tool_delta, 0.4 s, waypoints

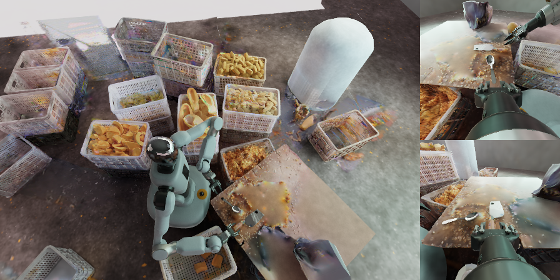R 213 1749 229, 62 63 47, 60 0 -80, 51. L 80 1751 491, 45 75 -49, -73 -1 -68, 39. Camera 1829, 0 87 49, 100 0 0

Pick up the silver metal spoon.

R505498482500499500501 L500500500500500500501
